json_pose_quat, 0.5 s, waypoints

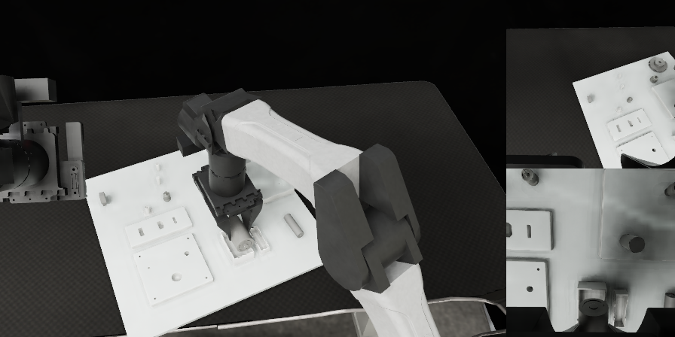R 363 -3 62, 14 4 -99, 40 -92 1, 29. L 341 255 213, 74 0 -68, 0 -100 0, 74. Camera -114 1 711, 69 -4 -72, -6 -100 0
{"right": {"position": [0.363, -0.003, 0.062], "rotation": [0.008, -0.976, -0.206, -0.072], "gripper": 0.029}, "left": {"position": [0.341, 0.255, 0.213], "rotation": [0.001, -0.916, 0.003, -0.402], "gripper": 0.074}}

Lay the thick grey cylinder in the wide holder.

{"right": {"position": [0.365, -0.001, 0.055], "rotation": [0.013, -0.979, -0.193, -0.071], "gripper": 0.018}, "left": {"rotation": [0.001, -0.916, 0.003, -0.401]}}
